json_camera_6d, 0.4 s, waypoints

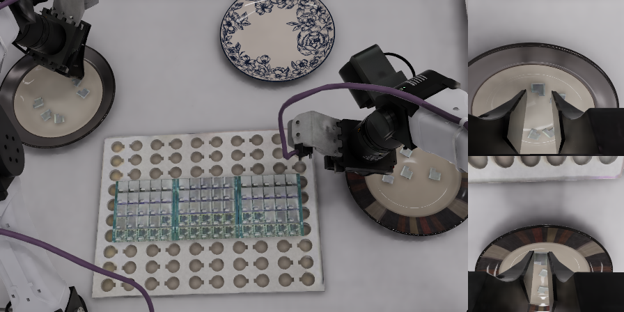R 207 15 824, -20 32 92, 2 -94 33, 16. L -302 -167 959, 27 3 96, 87 42 -26, 28. Camera 854, -8 -36 -93
{"right": {"position": [0.207, 0.015, 0.824], "rotation": [-0.979, -0.090, -0.182, 0.024, -0.942, 0.335], "gripper": 0.016}, "left": {"position": [-0.302, -0.167, 0.959], "rotation": [0.410, -0.908, -0.090, 0.871, 0.419, -0.256], "gripper": 0.028}}

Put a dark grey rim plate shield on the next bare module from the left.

{"right": {"position": [0.087, 0.058, 0.817], "rotation": [-0.726, -0.684, 0.072, 0.676, -0.692, 0.251], "gripper": 0.011}, "left": {"position": [-0.302, -0.166, 0.959], "rotation": [0.411, -0.907, -0.090, 0.872, 0.420, -0.252], "gripper": 0.030}}
